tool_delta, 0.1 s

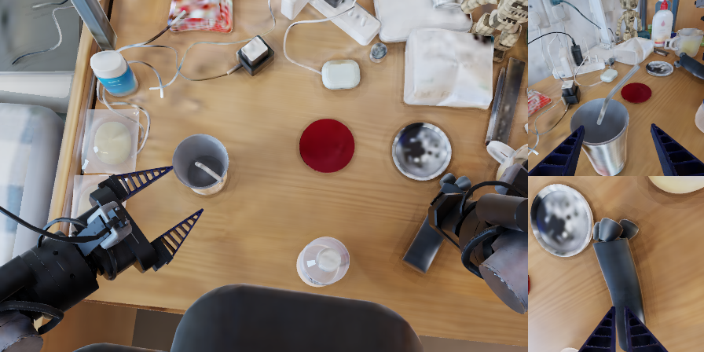R 254 1055 100, -10 96 24, 74 24 -63, 11. L -109 976 140, 78 24 58, 58 6 -81, 68. Camera 1119, 0 99 16, 100 0 0

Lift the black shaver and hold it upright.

R506496501490492494542 L500500500500500500499
